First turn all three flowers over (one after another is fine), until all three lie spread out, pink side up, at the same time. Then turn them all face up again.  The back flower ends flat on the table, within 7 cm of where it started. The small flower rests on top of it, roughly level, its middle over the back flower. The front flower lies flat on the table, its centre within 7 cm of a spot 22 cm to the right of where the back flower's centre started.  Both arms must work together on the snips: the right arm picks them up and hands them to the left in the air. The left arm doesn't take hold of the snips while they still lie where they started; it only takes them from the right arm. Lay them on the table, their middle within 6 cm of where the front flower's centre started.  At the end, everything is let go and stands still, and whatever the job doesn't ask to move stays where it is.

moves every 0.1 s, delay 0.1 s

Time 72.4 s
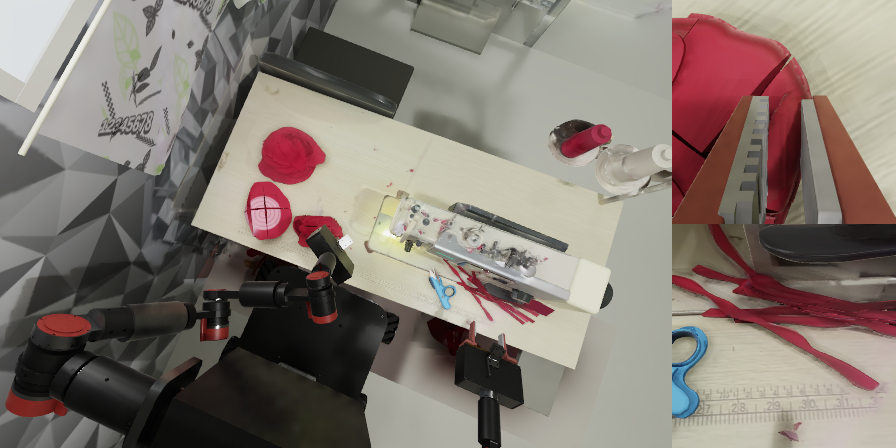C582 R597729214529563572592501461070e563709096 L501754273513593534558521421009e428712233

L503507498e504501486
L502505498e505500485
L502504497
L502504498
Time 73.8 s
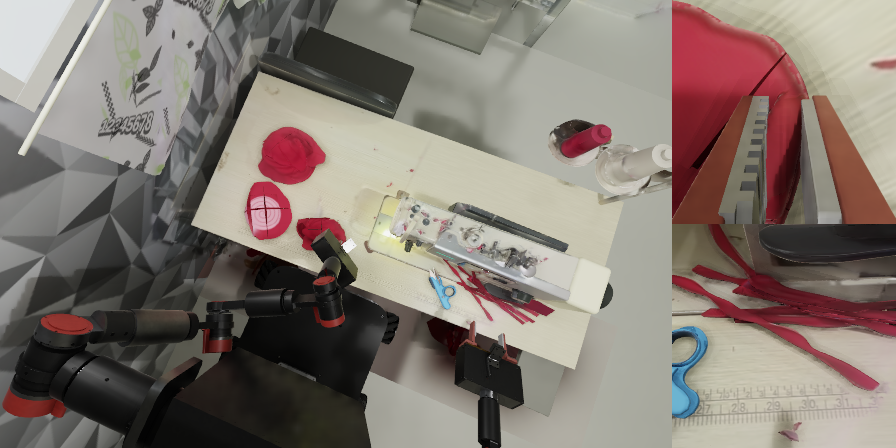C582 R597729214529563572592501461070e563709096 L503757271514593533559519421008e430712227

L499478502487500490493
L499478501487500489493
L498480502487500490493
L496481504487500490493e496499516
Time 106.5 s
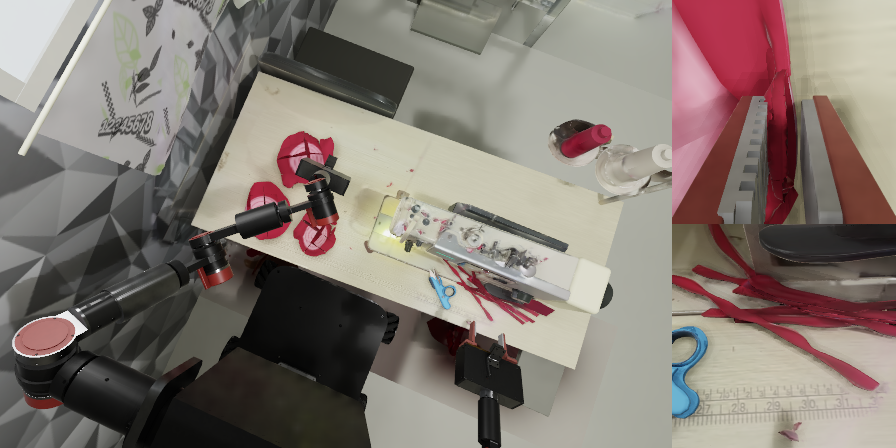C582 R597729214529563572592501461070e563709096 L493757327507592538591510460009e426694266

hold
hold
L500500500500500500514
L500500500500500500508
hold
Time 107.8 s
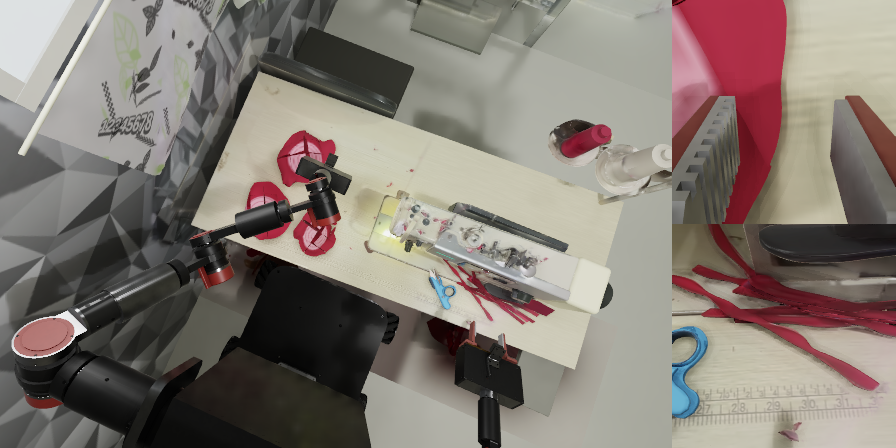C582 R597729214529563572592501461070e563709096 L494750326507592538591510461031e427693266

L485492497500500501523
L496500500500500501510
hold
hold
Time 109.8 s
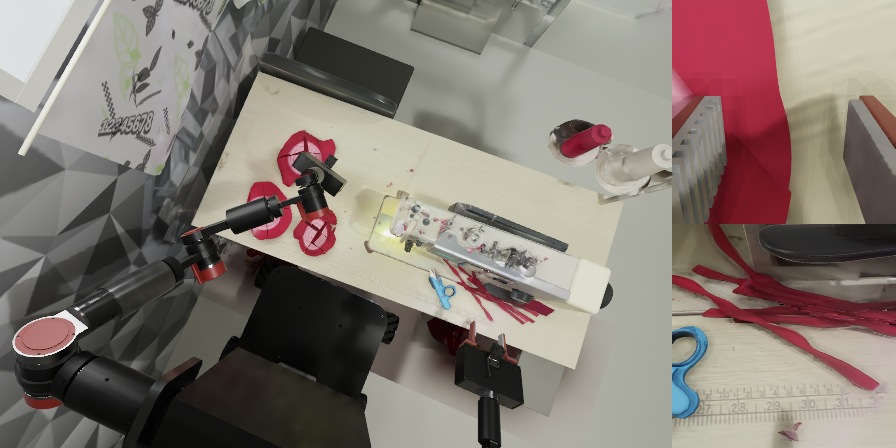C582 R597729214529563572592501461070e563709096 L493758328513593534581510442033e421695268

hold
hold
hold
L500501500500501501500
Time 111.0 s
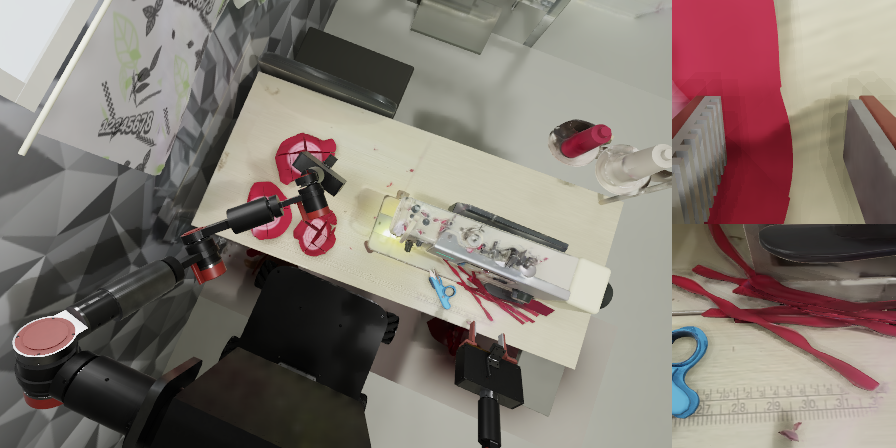C582 R597729214529563572592501461070e563709096 L493760329513593534580510441033e422695268

hold
hold
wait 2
L500501500500500500467
L500501500500500500467
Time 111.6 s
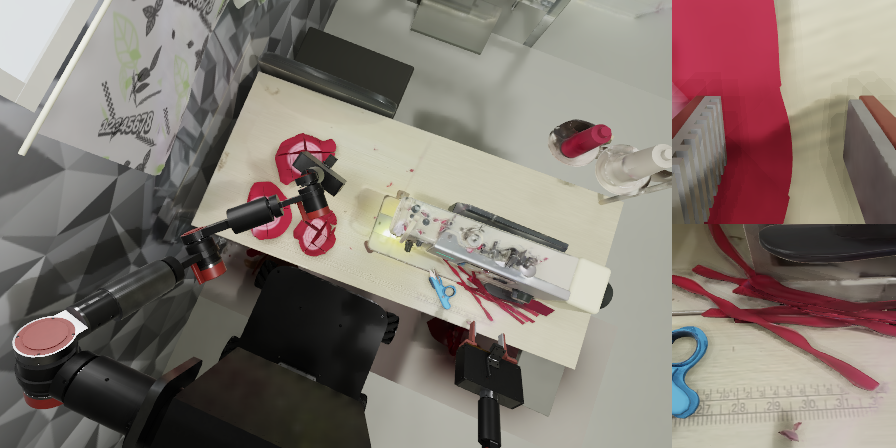C582 R597729214529563572592501461070e563709096 L492760329513593534580511441028e422695268

L500500500500500500477
L500500500500500500490
L500500500500500500492
L500500500500500500492
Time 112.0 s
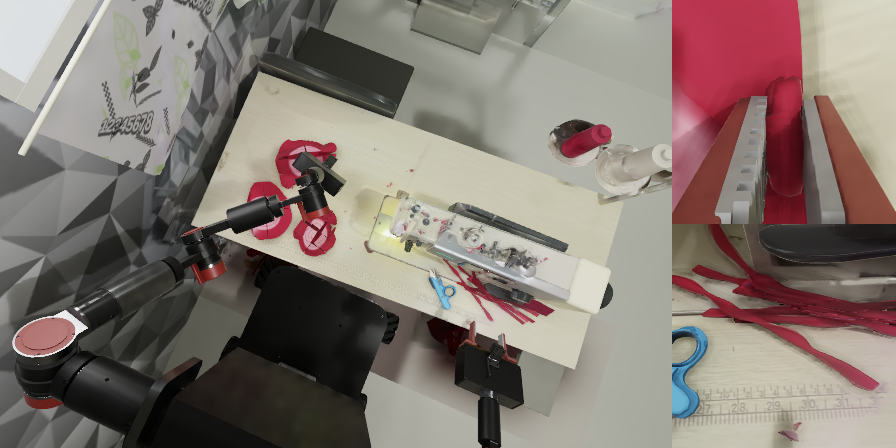C582 R597729214529563572592501461070e563709096 L492760329513593534580511441009e422695268

L500500500500500500492
hold
L500500500500499500514
L501499500500499499508
L500498500500500500508
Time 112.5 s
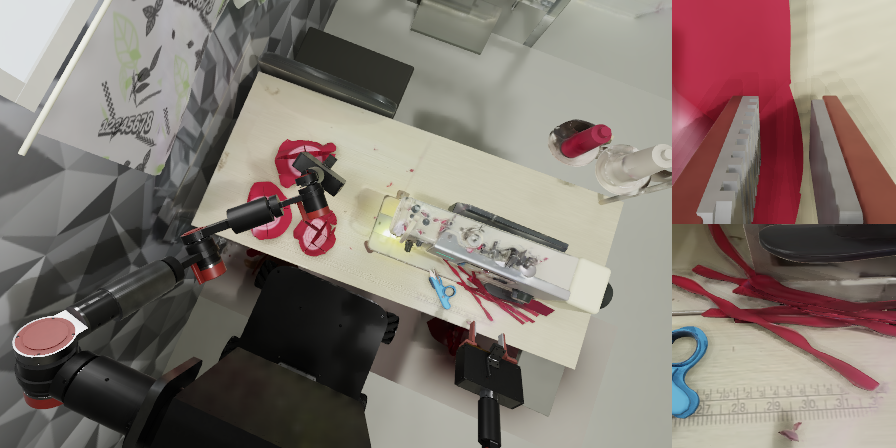C582 R597729214529563572592501461070e563709096 L492760328513593534580510441016e422695268

L500498500
hold
hold
L500499500500500499479
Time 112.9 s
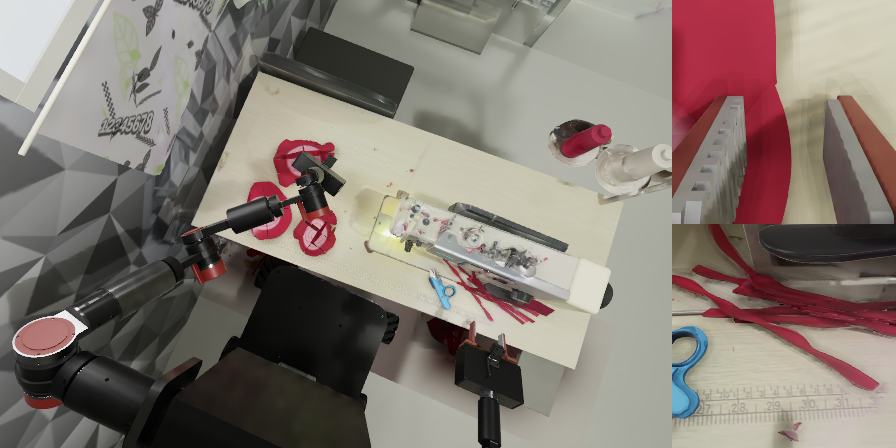C582 R597729214529563572592501461070e563709096 L492760328512593534580511442022e422695268

L500500500500500499479
L501500500500500500488
L500500500500500500492
L500500500500500500492
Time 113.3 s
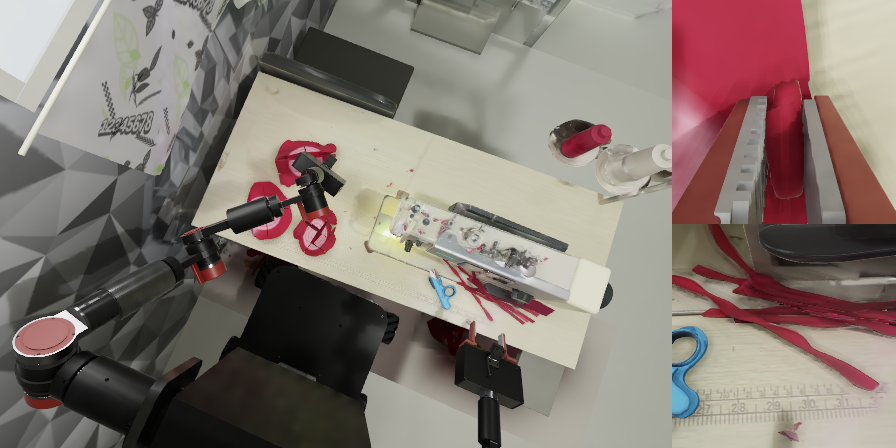C582 R597729214529563572592501461070e563709096 L492760328512593534580510441009e421695268

L499500500500500500492
hold
hold
hold
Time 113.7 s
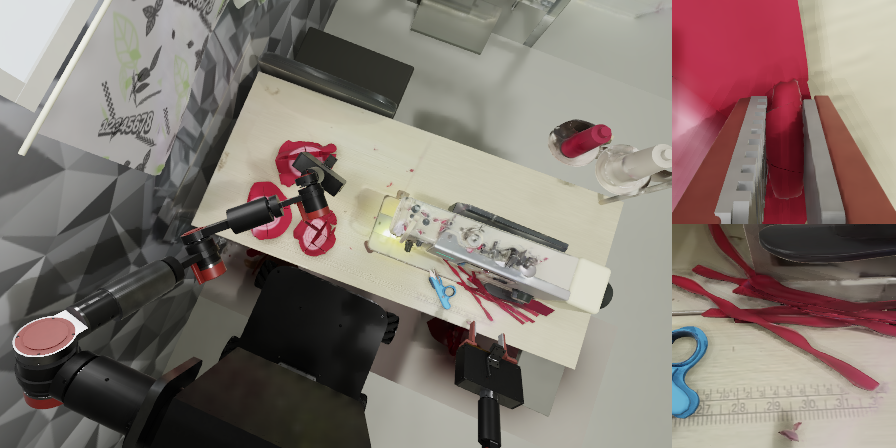C582 R597729214529563572592501461070e563709096 L492759328513593534580510441009e421695268

hold
L500500500500500500514
L500500500500500500508
L500500500500500500510
L500499500500500500505
L499499499
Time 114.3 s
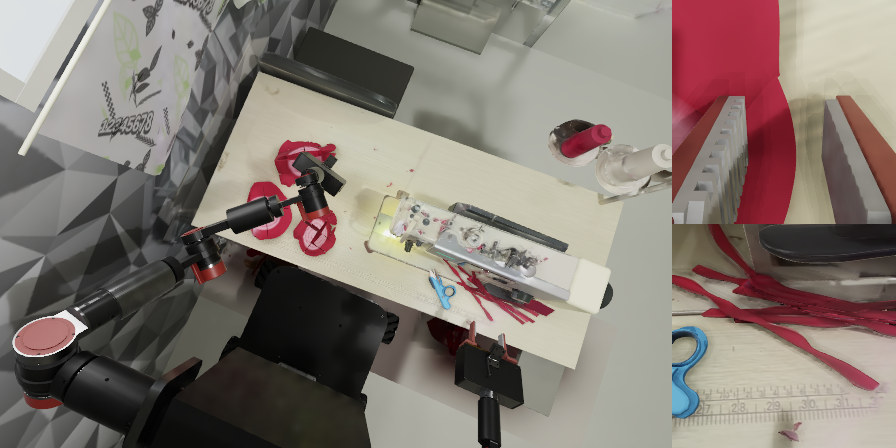C582 R597729214529563572592501461070e563709096 L492759328513593534580510441022e421695268

L498500497
L498501498
L499502500
L500501500500500500476
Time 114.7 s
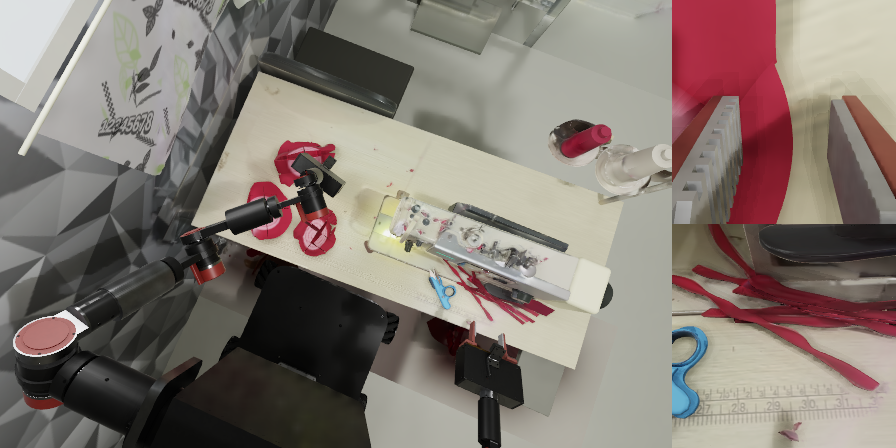C582 R597729214529563572592501461070e563709096 L492759327513593534580510441024e421696268

L500500500500500500476
L500500500500500500486
L500500500500500500492
L500500500500500500492
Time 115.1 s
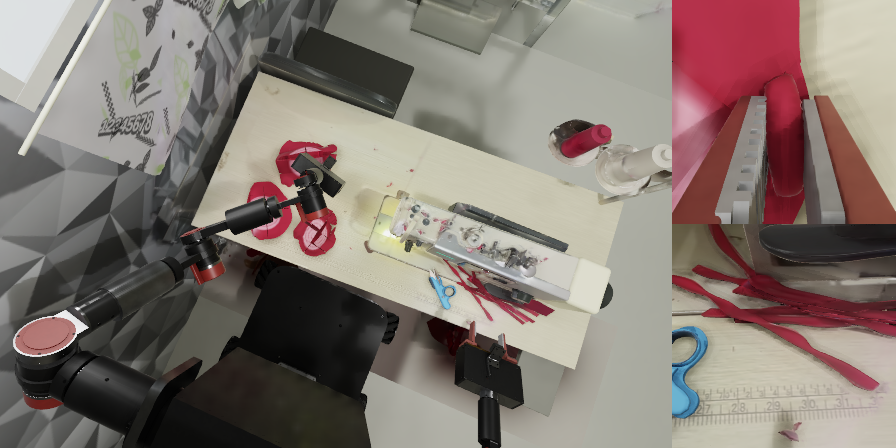C582 R597729214529563572592501461070e563709096 L492760327513593534580510441009e421696268

L500500500500500500492
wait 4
L510479498499494498492
L520458497497489496492
L525451497497490495492
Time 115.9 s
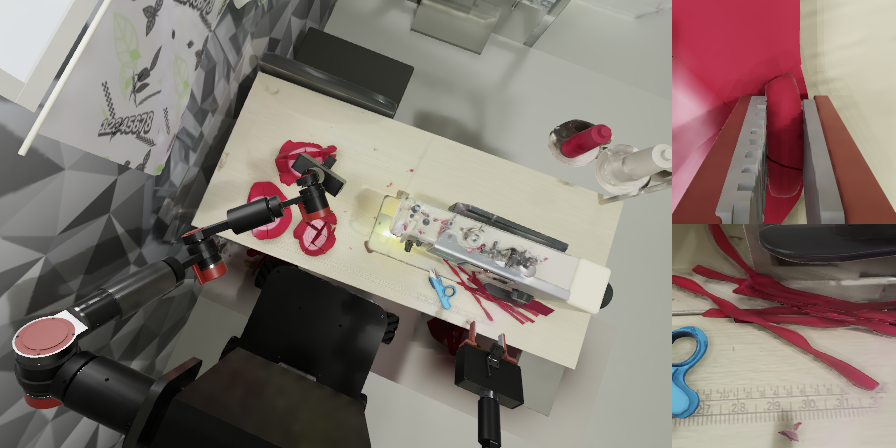C582 R597729214529563572592501461070e563709096 L494754327512594533584508446009e423693268

L524451496498489496492
L514455498499491497492
L505458500499494498492
L494469501499497500492
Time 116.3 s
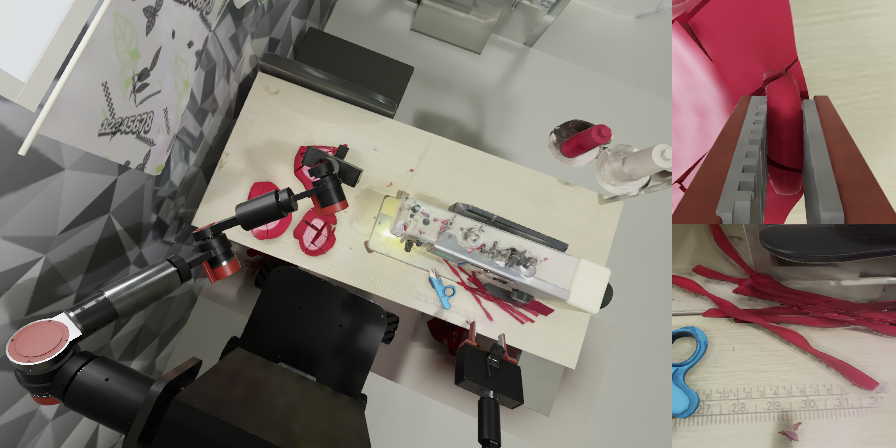C582 R597729214529563572592501461070e563709096 L501734326512594532591502459009e432684269

L488477502
L486480503501500501492
L484482503
L484482503
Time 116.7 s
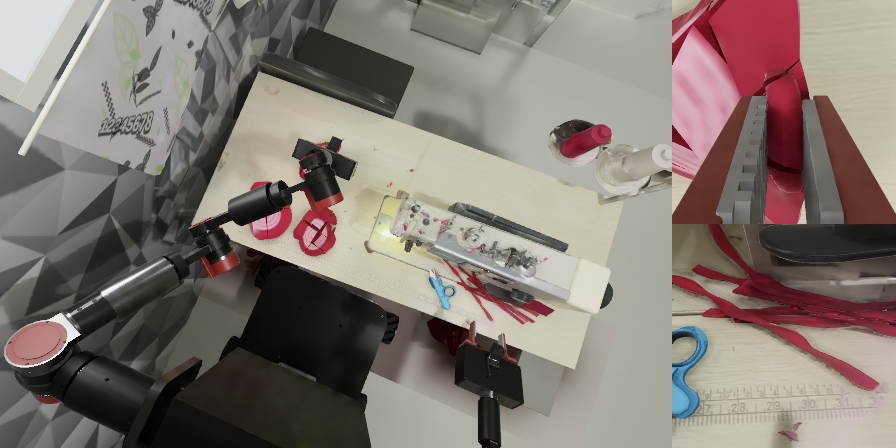C582 R597729214529563572592501461070e563709096 L496724326511594532592503461009e431682272

L483482504
L480485507
L477488510500500499492
L472492512499499498492
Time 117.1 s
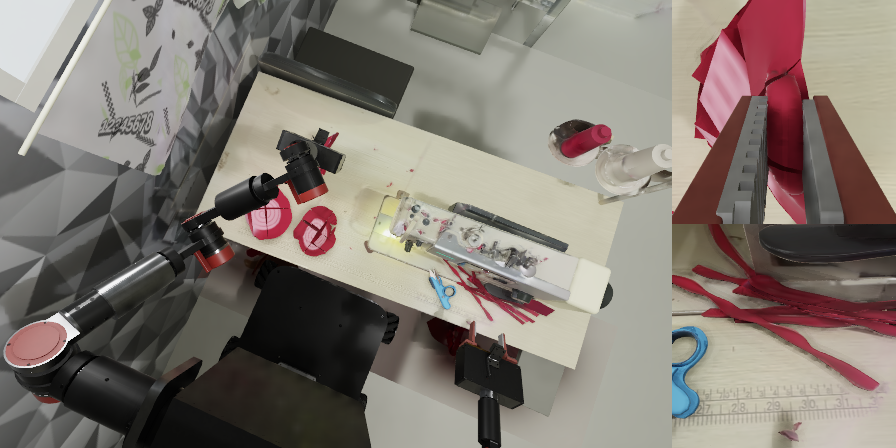C582 R597729214529563572592501461070e563709096 L488717329511594532592503461009e427682275

L469496513
L480499509
L480502508
L472504511
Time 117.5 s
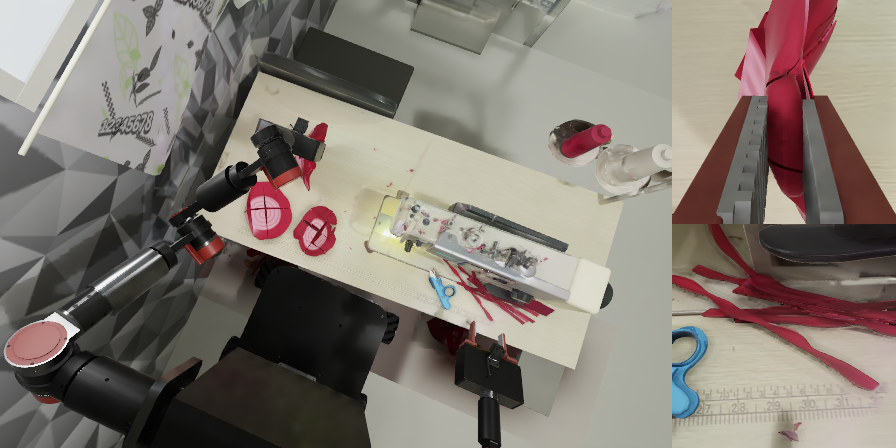C582 R597729214529563572592501461070e563709096 L478715333513594532592501461009e419684278

L469505513
L470509512
L470512512500499500492
L470514512
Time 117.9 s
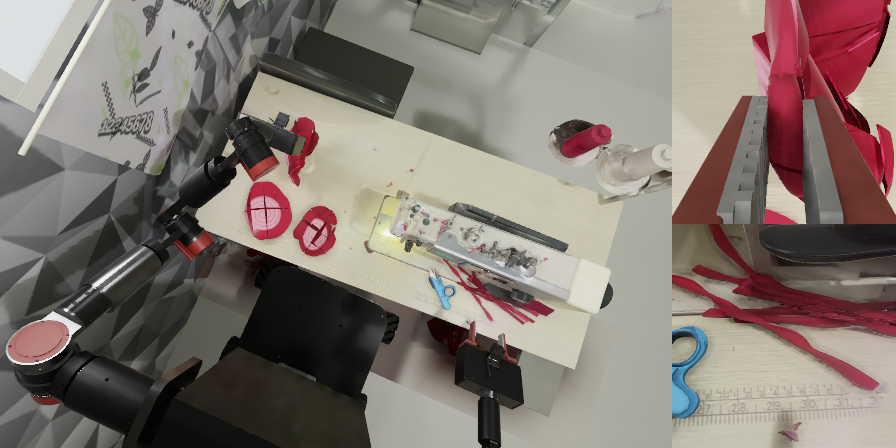C582 R597729214529563572592501461070e563709096 L465718339512594532592501462009e410687279

L481509507
L483512506
L478519509
L474522510
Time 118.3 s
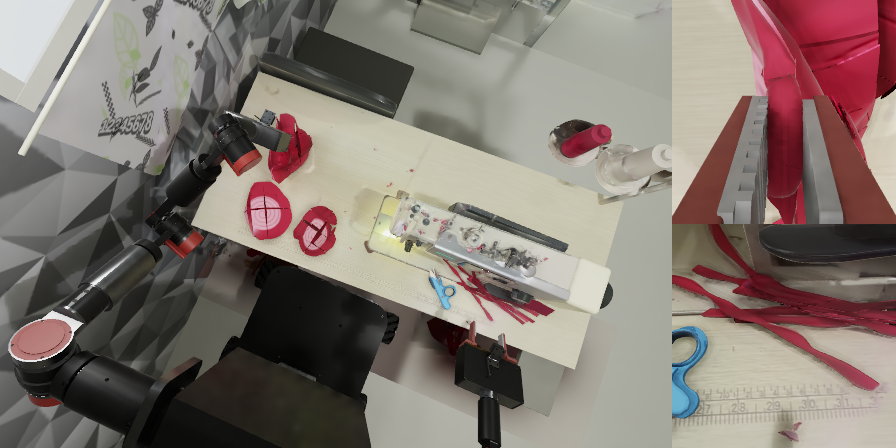C582 R597729214529563572592501461070e563709096 L456723342513594532592500462009e403691279

L484513506
L485515505
L481523507
L478527508
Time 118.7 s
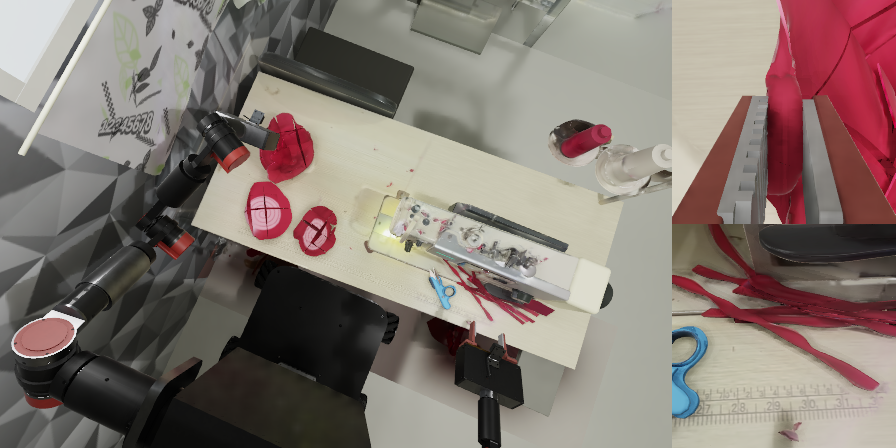C582 R597729214529563572592501461070e563709096 L448731346513594532592500462009e396695278

L487517505
L488518504
L484526506
L483528506
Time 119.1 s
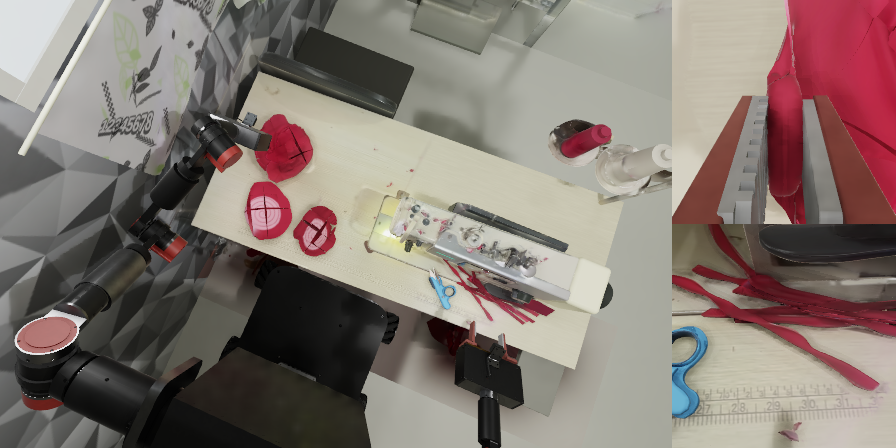C582 R597729214529563572592501461070e563709096 L441740348513594532592500462009e390698275

L489518504
L492515503
L493517503
L494516502
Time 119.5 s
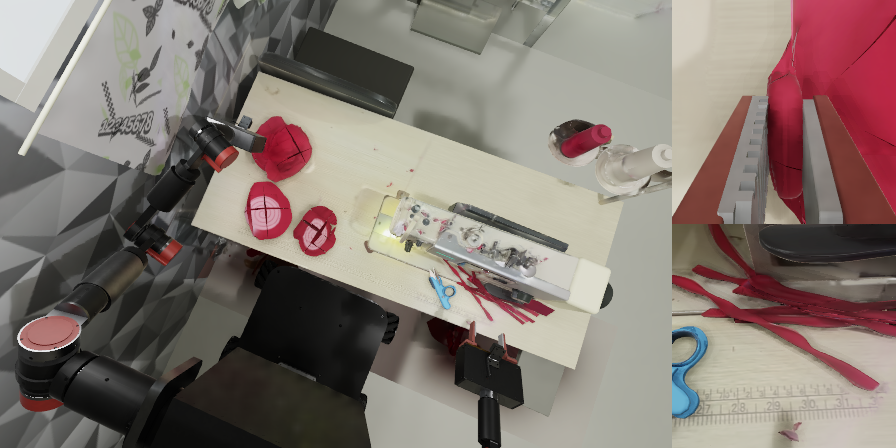C582 R597729214529563572592501461070e563709096 L436749350513594532592501462009e386700273

L496512502
L496509501
L497507501
L497506501
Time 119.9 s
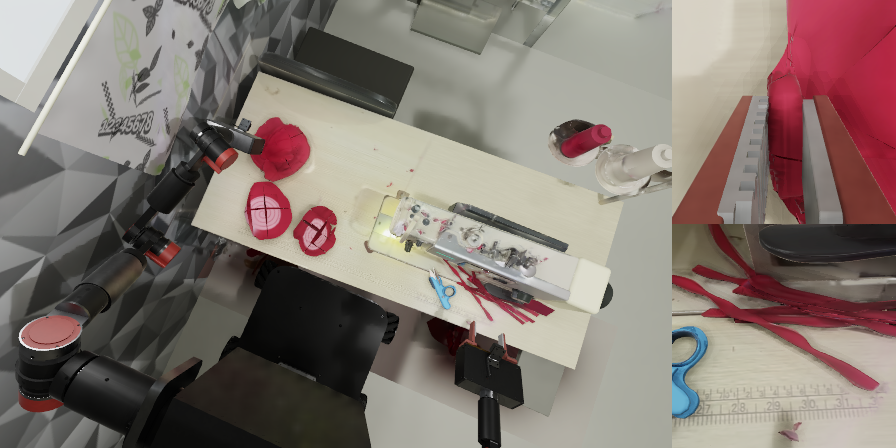C582 R597729214529563572592501461070e563709096 L434754351513594532592500462009e385702272

L498505501
L498505501
L498505500
L498504500
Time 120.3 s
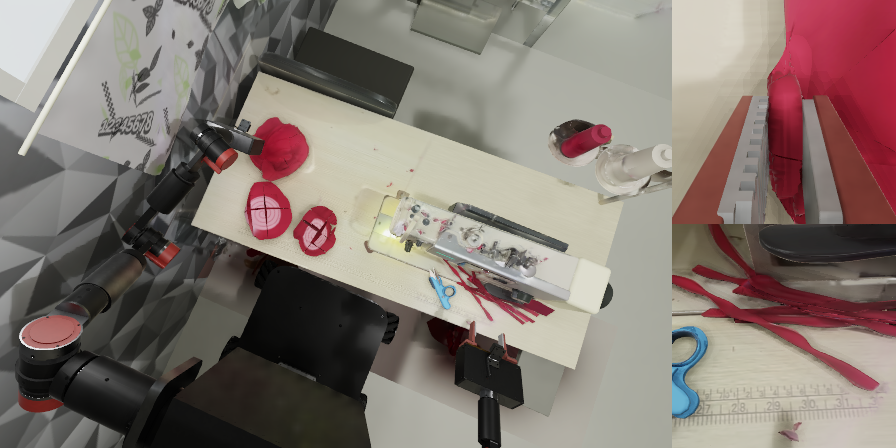C582 R597729214529563572592501461070e563709096 L433756351513594532592500462009e384702271

L499504501
L499502501
hold
hold
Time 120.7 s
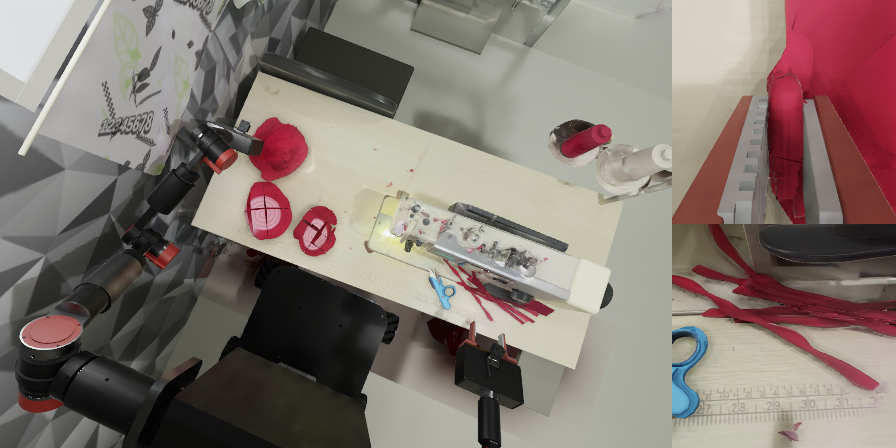C582 R597729214529563572592501461070e563709096 L433758352513594532592501462009e384702271

hold
hold
L501500500500499500514
L500500500500499500508
hold
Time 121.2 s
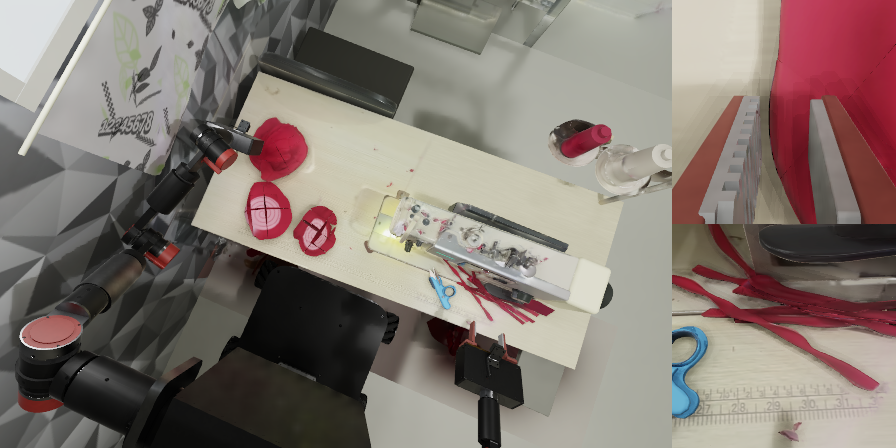C582 R597729214529563572592501461070e563709096 L433758352513594532593500462016e384702271

hold
hold
hold
hold
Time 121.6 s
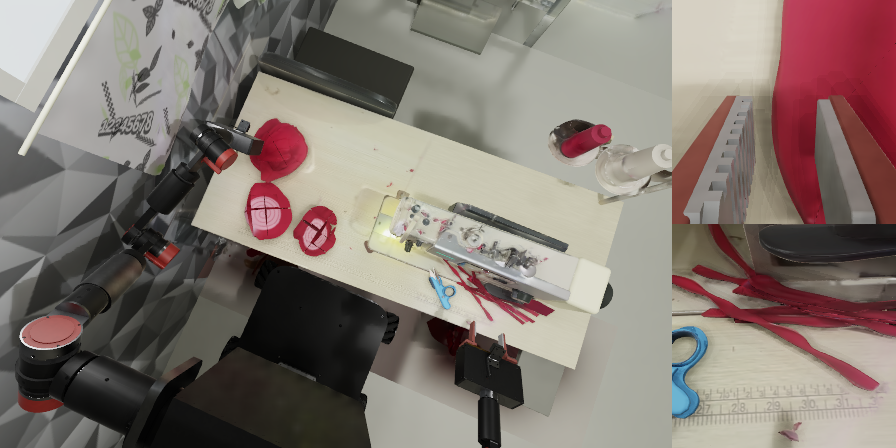C582 R597729214529563572592501461070e563709096 L433758352513594532593500462017e384702271

L497480501500500500512
L494461501500500500512
L497454499500500499520
L501454495500500500515
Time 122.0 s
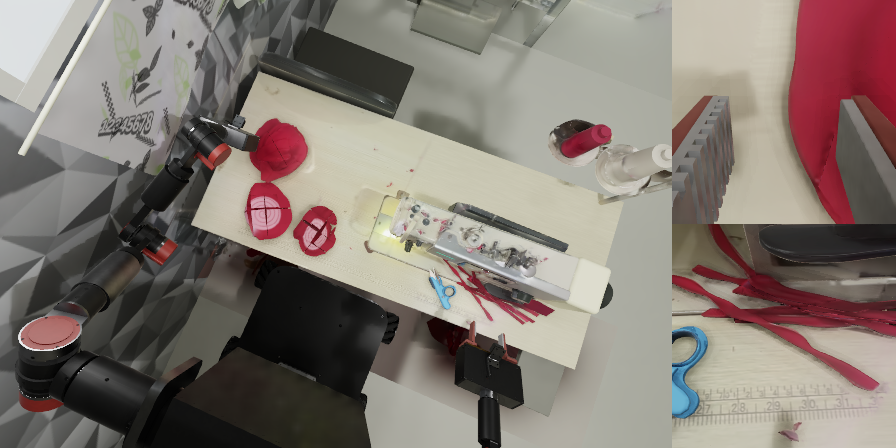C582 R597729214529563572592501461070e563709096 L431747351512594531593500462033e383700274

L502454495500500500521
L501454495500500500515
L501474497500500500507
L501493500
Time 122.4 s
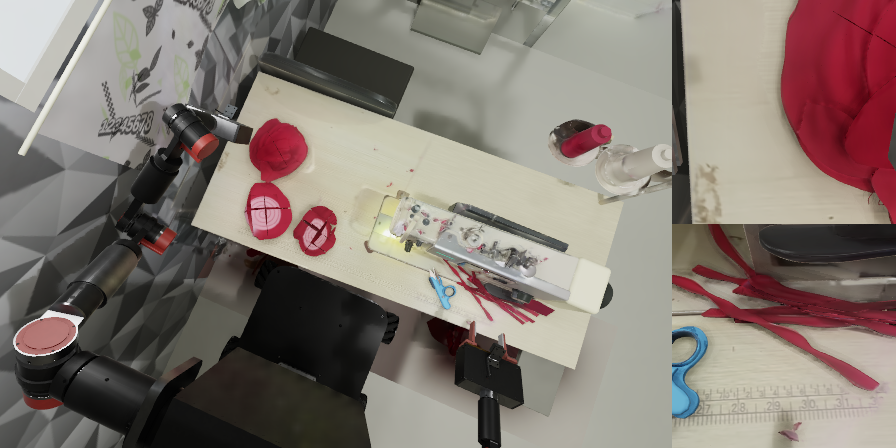C582 R597729214529563572592501461070e563709096 L432729349512594532593500462058e385695278

hold
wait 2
L506505494499502501500e503503498
L521518476497508505500e514508494
L540532452494515510500e528514488
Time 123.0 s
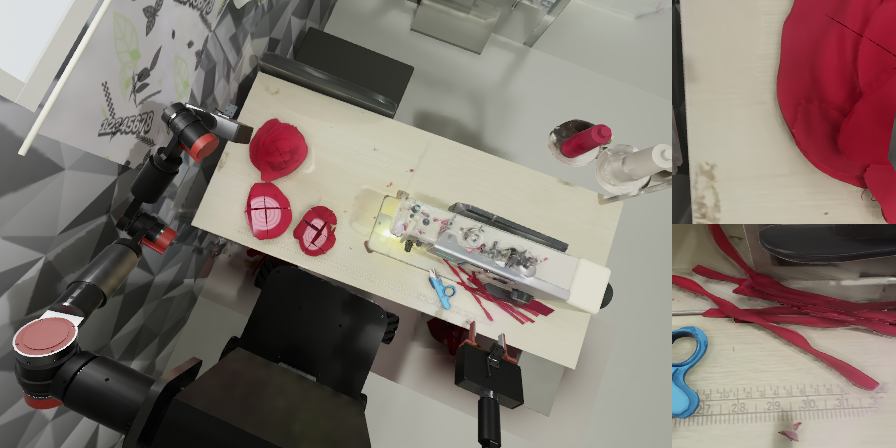C582 R597729214529563572592501461070e563709096 L434730347512595530592502460058e387695278

L554537431492521514500e541517482
L563534416493526515500e550517475
L565524407495529515500e555516468
L563511405498530514500e556512463
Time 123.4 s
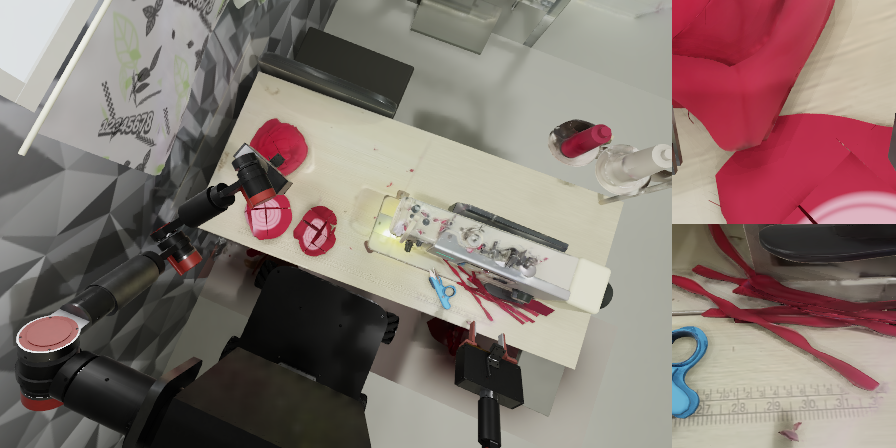C582 R597729214529563572592501461070e563709096 L458744315499598518571513431058e405701269

L558497410501529510500e553506461
L550486419503526507500e548502462
L540480434504521505500e540497466
L530480452504515502500e530495473
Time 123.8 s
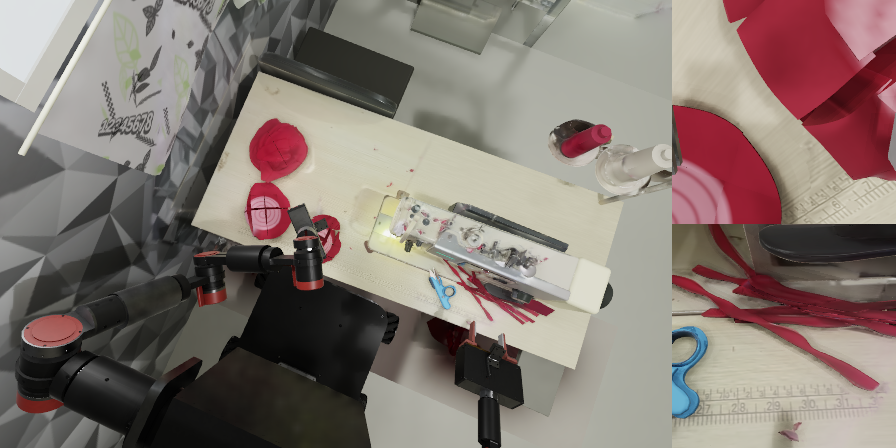C582 R597729214529563572592501461070e563709096 L481742279492597523534524409058e426704254

L518487472503509500500e517497484
L506495490501503500500e506498494
L501499498
hold
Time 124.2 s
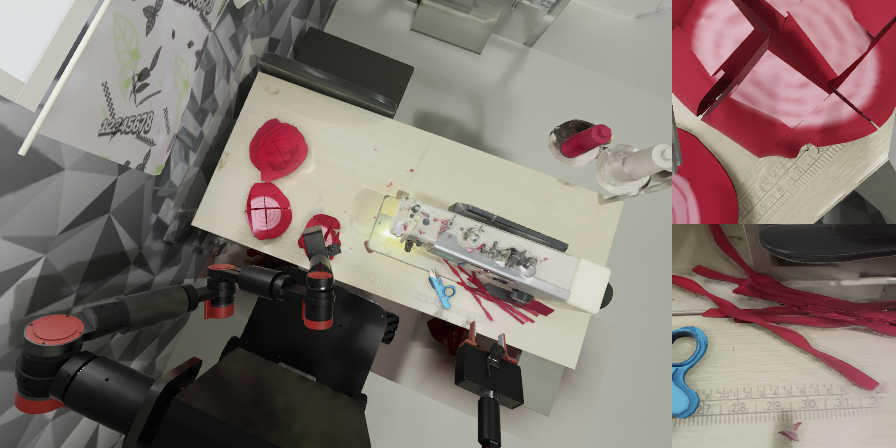C582 R597729214529563572592501461070e563709096 L487737268494596527523527407058e433703248

hold
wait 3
L500506494500503500500
L501510489500504500500
L501510489500503500500
